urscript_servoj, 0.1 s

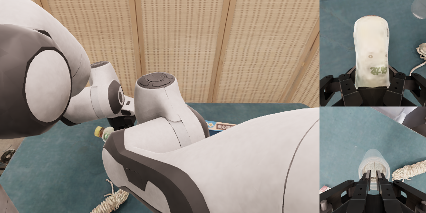R joints 0 -26 48 -150 26 130 138, 275 50 200, 0 2 -100, -42 91 2, 12. L joints -12 9 6 -138 -18 140 66, 468 175 99, -10 -17 -98, -97 23 6, 49. Camera -37 23 750, 73 4 -68, 3 -100 -2
servoj([-0.0074, -0.4452, 0.8438, -2.6265, 0.4616, 2.2776, 2.4029]) # right
rq_move(220) # right
servoj([-0.2100, 0.1541, 0.1059, -2.4034, -0.3119, 2.4447, 1.1514]) # left
rq_move(108) # left

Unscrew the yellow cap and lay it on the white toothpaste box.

servoj([0.0212, -0.5655, 0.7451, -2.5677, 0.4601, 2.0947, 2.3709]) # right
servoj([-0.3172, 0.0225, 0.0815, -2.4813, -0.0863, 2.4583, 0.5775]) # left
rq_move(229) # left
